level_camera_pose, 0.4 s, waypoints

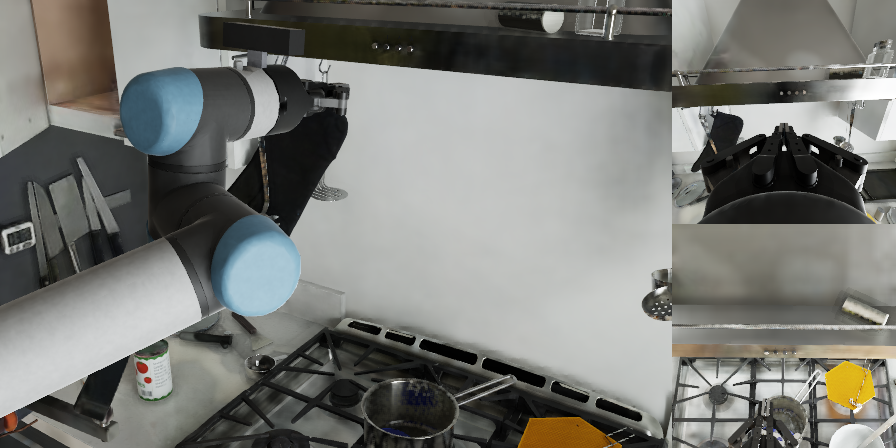R 0 162 845, 57 10 82, 82 3 -57, 1. Camera 897, 0 37 93, 100 0 0
R500540461557510582582503443001

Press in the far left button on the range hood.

R501534464554500584584500446000
